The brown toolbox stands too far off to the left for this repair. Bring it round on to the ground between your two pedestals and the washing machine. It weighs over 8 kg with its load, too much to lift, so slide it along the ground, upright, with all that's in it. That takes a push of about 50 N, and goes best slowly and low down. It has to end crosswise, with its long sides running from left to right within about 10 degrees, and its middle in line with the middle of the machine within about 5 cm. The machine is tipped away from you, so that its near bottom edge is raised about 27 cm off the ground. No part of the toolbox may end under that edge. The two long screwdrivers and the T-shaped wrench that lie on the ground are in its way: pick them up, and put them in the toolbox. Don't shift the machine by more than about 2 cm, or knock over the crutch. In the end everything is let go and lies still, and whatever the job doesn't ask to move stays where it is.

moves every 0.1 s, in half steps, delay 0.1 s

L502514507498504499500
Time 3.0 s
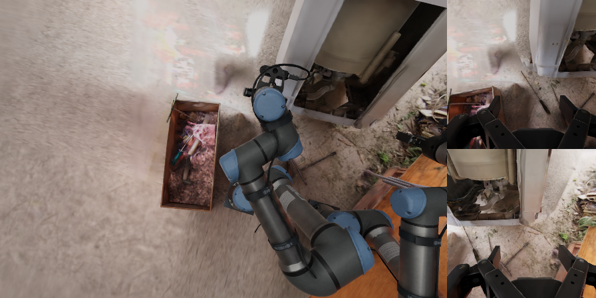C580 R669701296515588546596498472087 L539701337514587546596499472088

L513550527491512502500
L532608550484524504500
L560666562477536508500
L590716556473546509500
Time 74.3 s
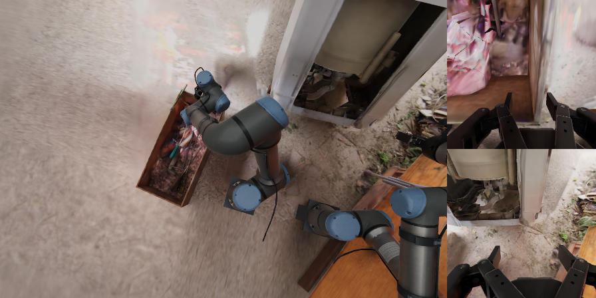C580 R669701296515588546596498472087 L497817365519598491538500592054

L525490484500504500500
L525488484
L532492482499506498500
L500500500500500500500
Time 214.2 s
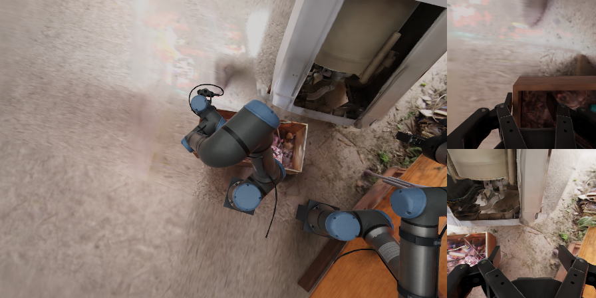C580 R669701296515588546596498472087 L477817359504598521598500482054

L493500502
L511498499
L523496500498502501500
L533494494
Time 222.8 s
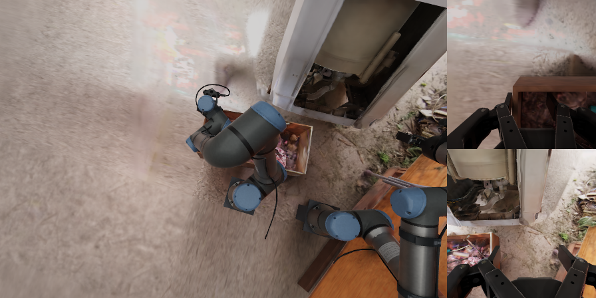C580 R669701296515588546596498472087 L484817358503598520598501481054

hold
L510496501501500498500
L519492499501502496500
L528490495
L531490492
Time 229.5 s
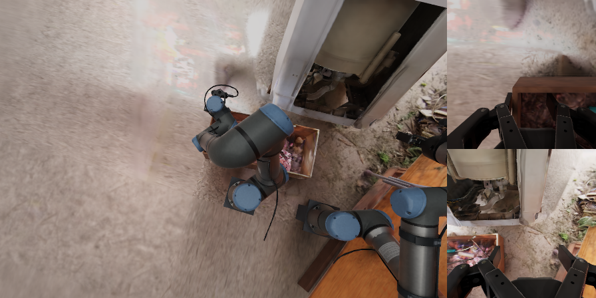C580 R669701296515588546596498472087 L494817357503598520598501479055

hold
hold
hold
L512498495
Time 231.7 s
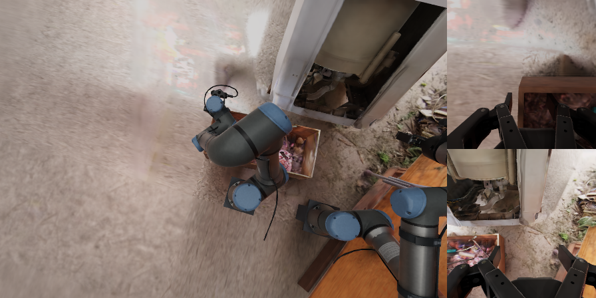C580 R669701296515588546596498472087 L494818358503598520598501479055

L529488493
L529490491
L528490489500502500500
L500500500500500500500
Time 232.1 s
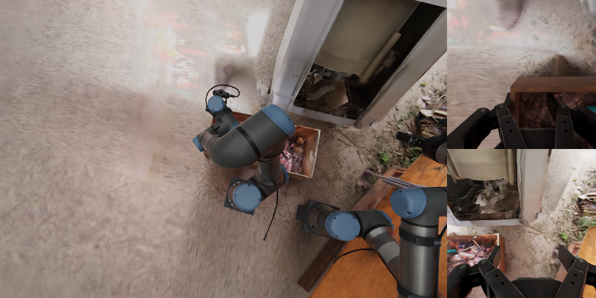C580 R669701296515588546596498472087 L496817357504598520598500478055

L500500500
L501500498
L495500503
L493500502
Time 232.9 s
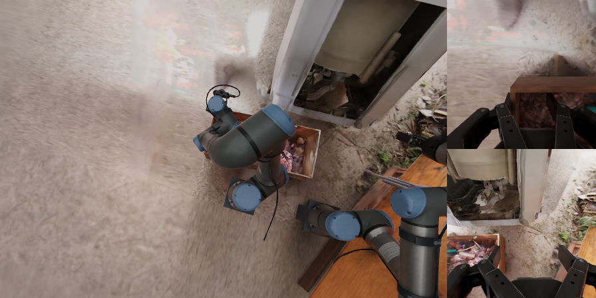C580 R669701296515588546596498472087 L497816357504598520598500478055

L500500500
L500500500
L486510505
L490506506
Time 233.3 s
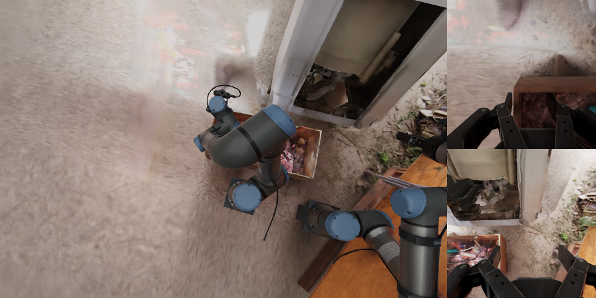C580 R669701296515588546596498472087 L497817357504598520597500478054

L493502502
L509498496
L521496493
L530492490
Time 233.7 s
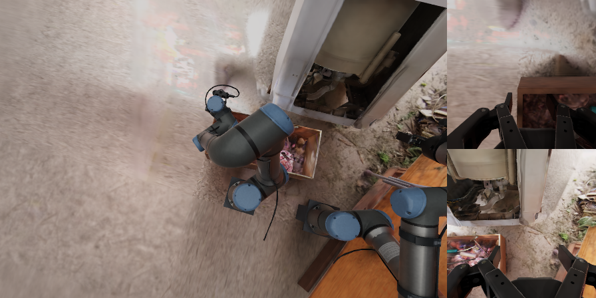C580 R669701296515588546596498472087 L497817357505598520597500477054

L530490490
L500500500
L500500500
hold
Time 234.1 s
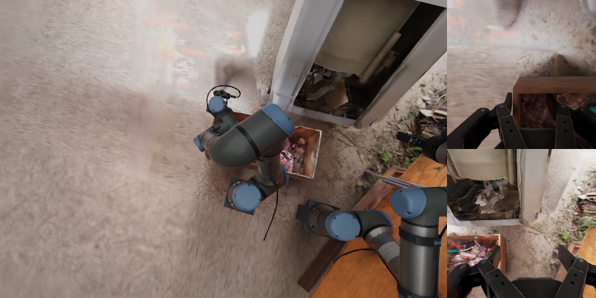C580 R669701296515588546596498472087 L498817357504598520597500477055

L495502503
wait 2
L509496496
L518492495
L527488491
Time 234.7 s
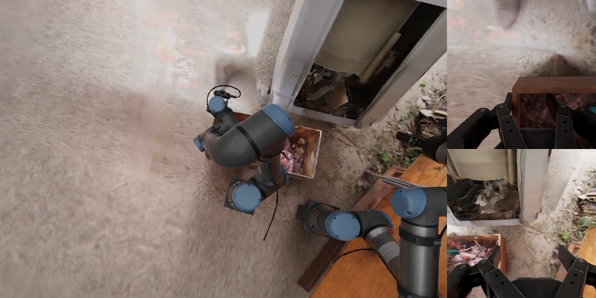C580 R669701296515588546596498472087 L498817357504598520597500477055

L532490490
L500500500
L500500500
L484512504
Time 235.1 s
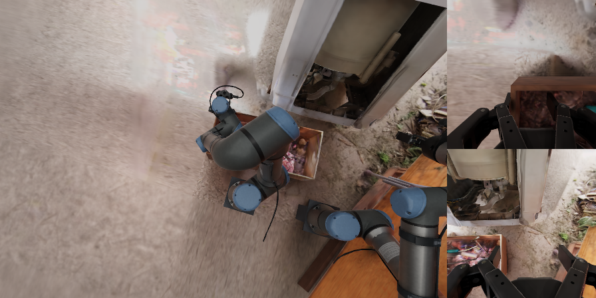C580 R669701296515588546596498472087 L500815356504598520597501478055

L489508503
hold
L511498499
L522498496
L531494492
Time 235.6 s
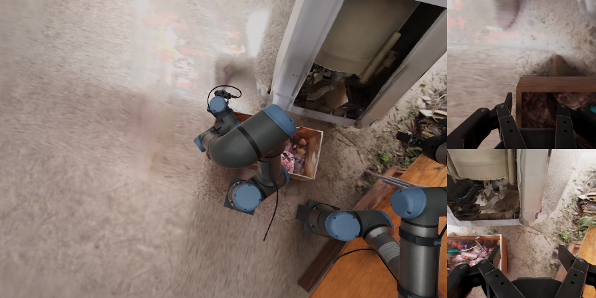C580 R669701296515588546596498472087 L499817357505598520597500477055

L530492490
L533490486500502500500
L500500500500500500500
L500500500
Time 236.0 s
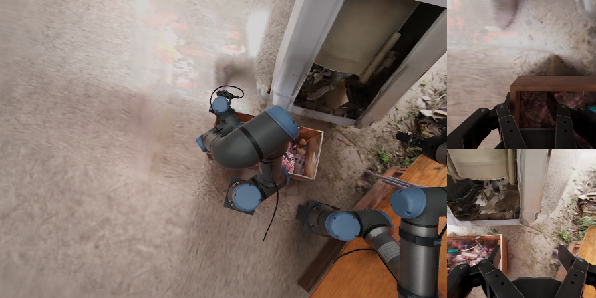C580 R669701296515588546596498472087 L501816356503598520597501478055

L486508506
L493506504
hold
L511502499500502500500
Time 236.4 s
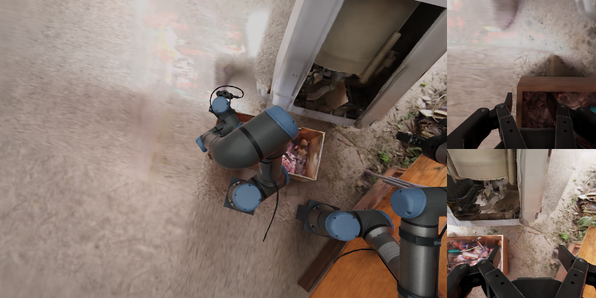C580 R669701296515588546596498472087 L501816356504598520597501478054

L521502498501504498500
L529498491
L530494490
L533490486
L500500500
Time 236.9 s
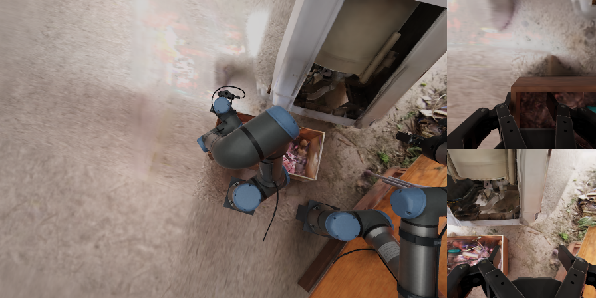C580 R669701296515588546596498472087 L503817356504598520597501476055

L500500500500500500500
L484508506
L491506504
hold
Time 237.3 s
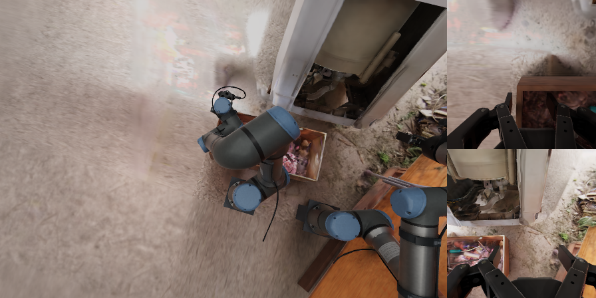C580 R669701296515588546596498472087 L503817356504598520597501476054

hold
L511500499
L523500500499502498500
L531498494
L528494489
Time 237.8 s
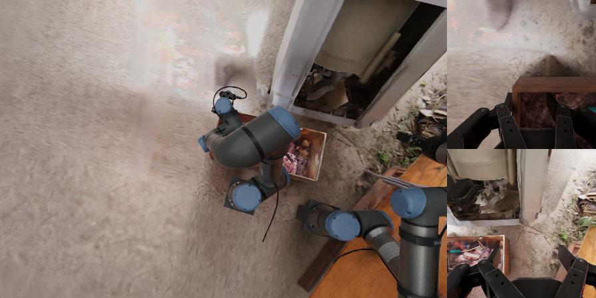C580 R669701296515588546596498472087 L505817356505598520597500476055

L531490486
L500500500
L500500500500500500500
L488508505
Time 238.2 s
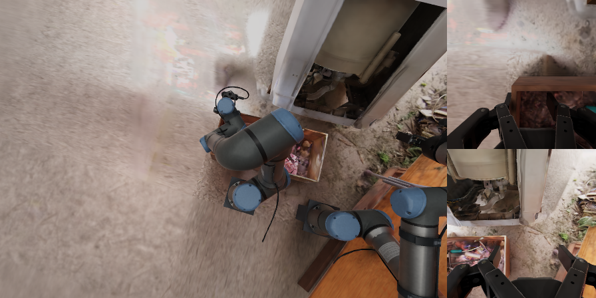C580 R669701296515588546596498472087 L507816355504598520597501476055

L491506504
hold
L511500497
L522498496501502498500
L529496491
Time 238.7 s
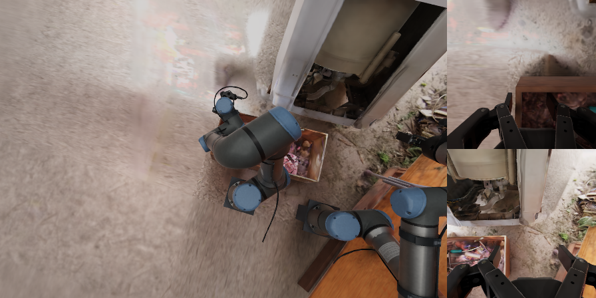C580 R669701296515588546596498472087 L505817355504598520597501476054

L528492489
L500500500
L500500500
hold
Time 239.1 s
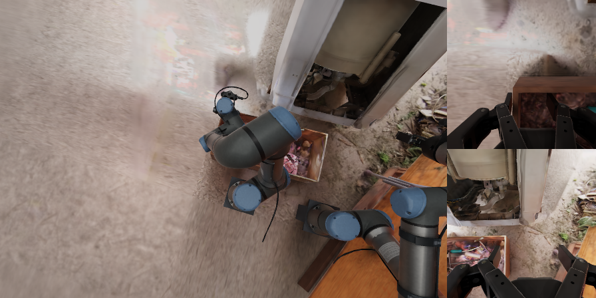C580 R669701296515588546596498472087 L507817355505598520597500475055

L495504503
hold
L509496498
L518492495
L526490488
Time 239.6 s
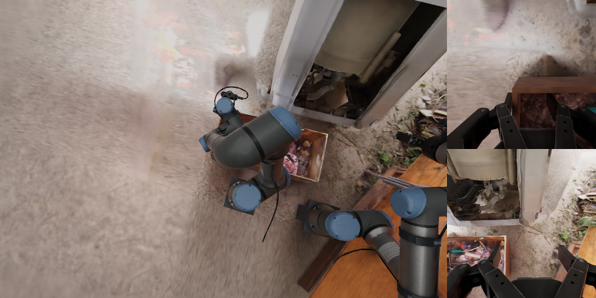C580 R669701296515588546596498472087 L507817355505598520597500475055

L529490485
L500500500
L500500500
L483512510
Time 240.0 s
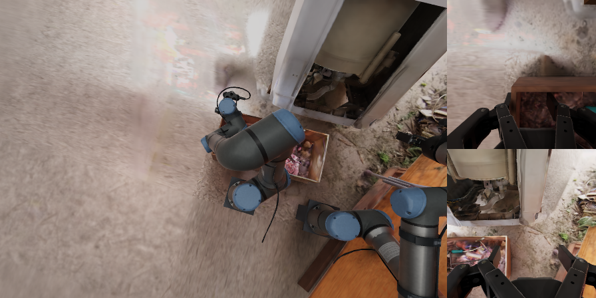C580 R669701296515588546596498472087 L508816355504598520597501475055

L495502505
L493502504
L510498494
L522496489
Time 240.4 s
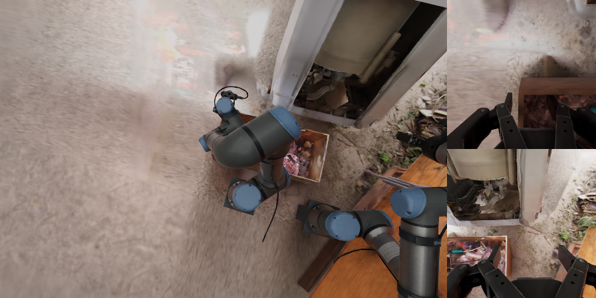C580 R669701296515588546596498472087 L507817356505598520597500475054

L529492485
L528490487
L529490485
L500500500
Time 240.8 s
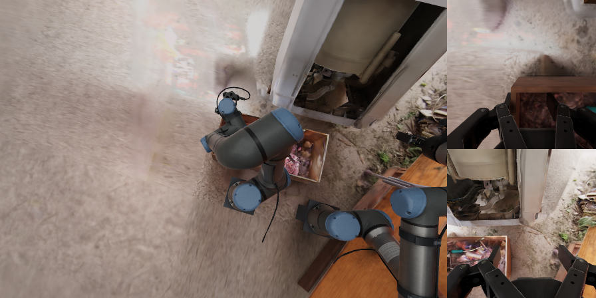C580 R669701296515588546596498472087 L509817355505598520597500475055

L500500500
L491506504
L497502503
L493502504
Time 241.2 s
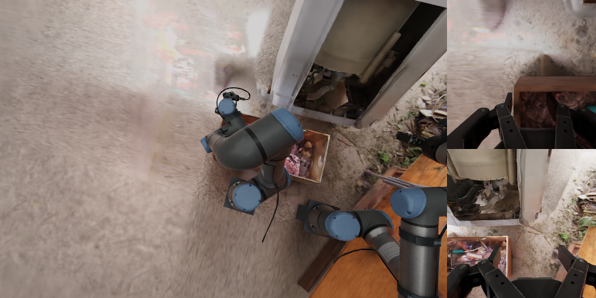C580 R669701296515588546596498472087 L509817354505598520597500475054

hold
L511500499
L524498496
L531494492
L528490489
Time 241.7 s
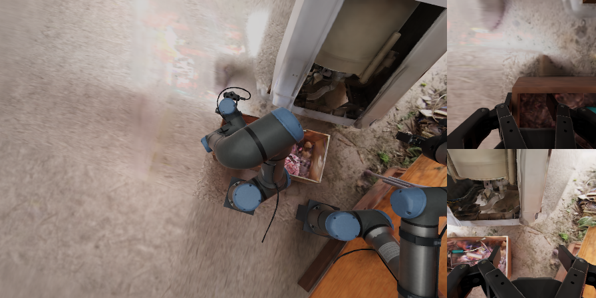C580 R669701296515588546596498472087 L510817354505598520597500475055

L500500500
L500500500
hold
L495504503
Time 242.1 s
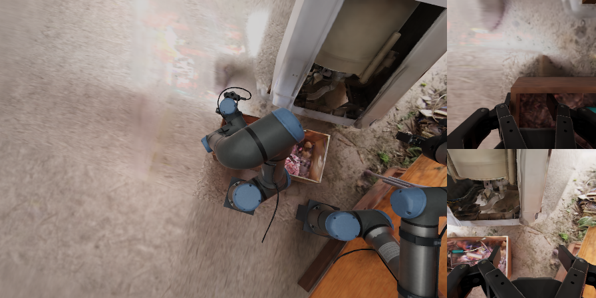C580 R669701296515588546596498472087 L510817355505598520597500475055

hold
L509494496
L519490493
L527488487
L529490485
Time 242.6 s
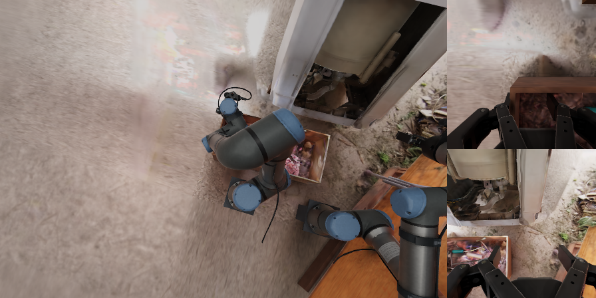C580 R669701296515588546596498472087 L510817354505598520597500475055

L500500500500500500500
L500500500
L486508506
L490506508
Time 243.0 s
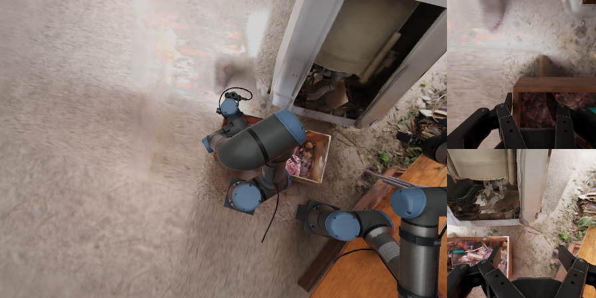C580 R669701296515588546596498472087 L511816354504598520597501476054

L493502502
L512500495499502498500
L524500490
L531496486
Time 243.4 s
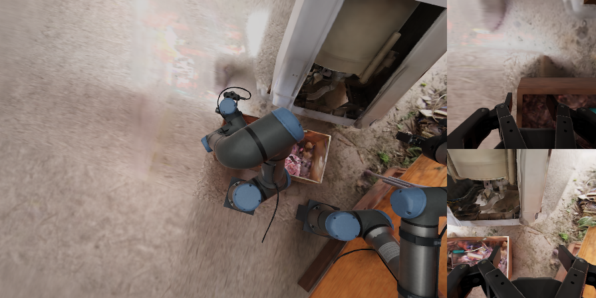C580 R669701296515588546596498472087 L510817355505598520597500475054

L529492485
L500500500
L500500500
L493508504
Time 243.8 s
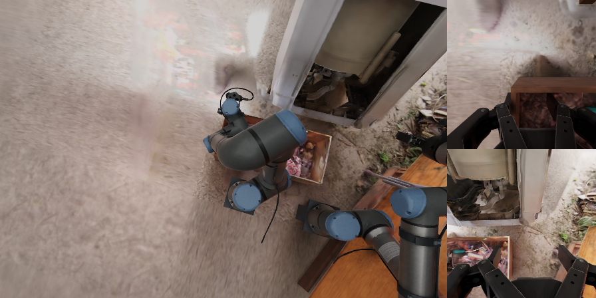C580 R669701296515588546596498472087 L512816354505598520597500475055

L497504503
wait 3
L510496494
L520492489
L528490483500502500500
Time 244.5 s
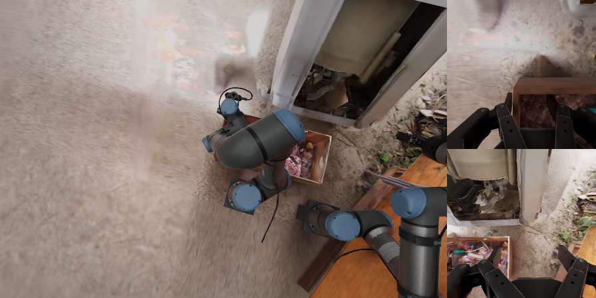C580 R669701296515588546596498472087 L512817354505598520597500475055

L529490483
L500500500500500500500
L500500500
L491508504
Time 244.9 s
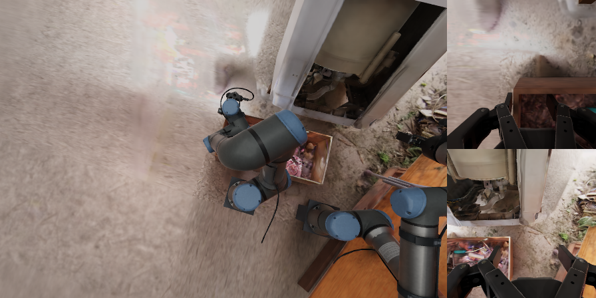C580 R669701296515588546596498472087 L513816353505598520597500475054

L489506509
L493502504
L510498494
L520494489500502500500
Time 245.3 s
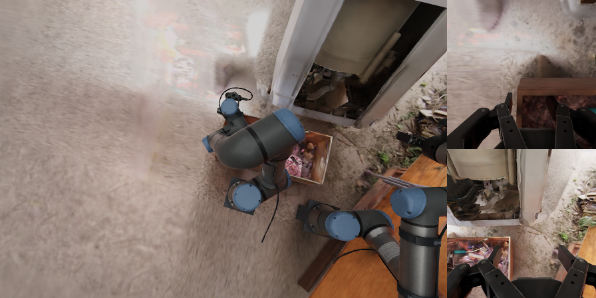C580 R669701296515588546596498472087 L512817354505598520597500475054

L527492487
L525490486
L500500500
L500500500
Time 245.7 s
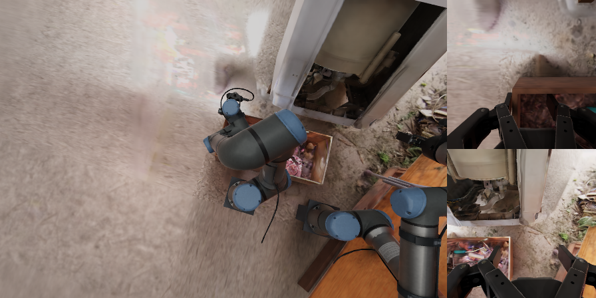C580 R669701296515588546596498472087 L513817353505598520597500474055

hold
L497502503
hold
L510498494
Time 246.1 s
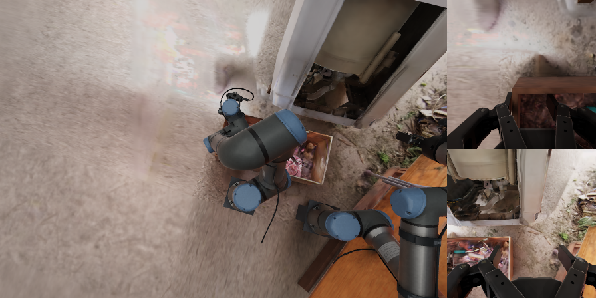C580 R669701296515588546596498472087 L513817353505598520597500474055

L520494487
L528492483
L500500500
L500500500
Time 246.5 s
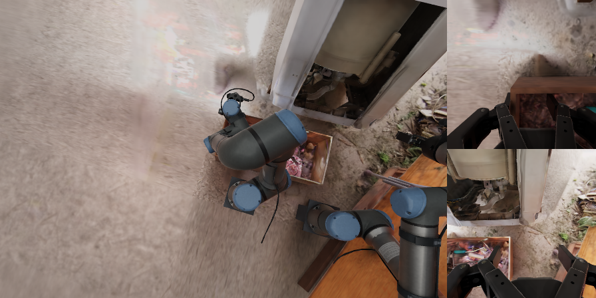C580 R669701296515588546596498472087 L514817353505598520597500474055

L487510509
L490506508
hold
L509500496
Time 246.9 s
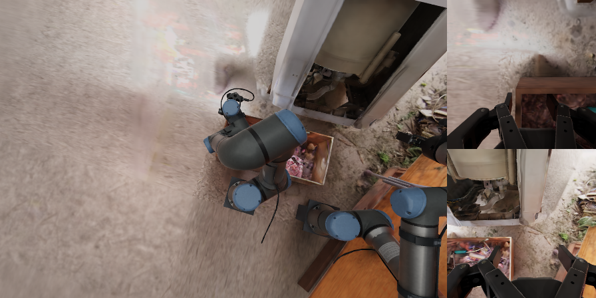C580 R669701296515588546596498472087 L514817353505598520597500474055

L521498493
L528494487
L527490487
L500500500
L500500500
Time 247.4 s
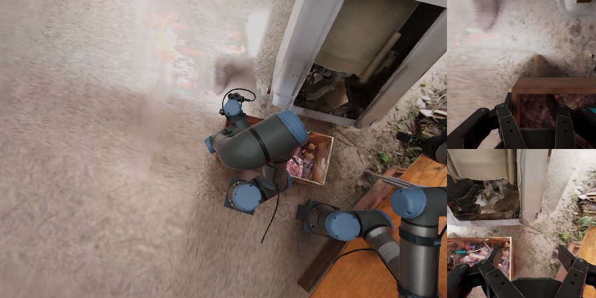C580 R669701296515588546596498472087 L515817353505598520597501474055

hold
L497500503
hold
L510498494
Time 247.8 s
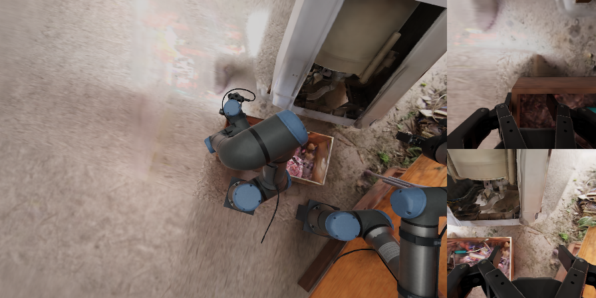C580 R669701296515588546596498472087 L515817353505598520597500474055

L520494489
L528490483
L534490480
L500500500500500500500
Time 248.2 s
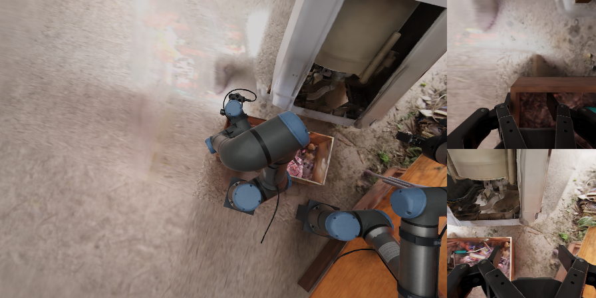C580 R669701296515588546596498472087 L516816352504598520597501474055

L500500500
L481512509
L485510510
L493502504
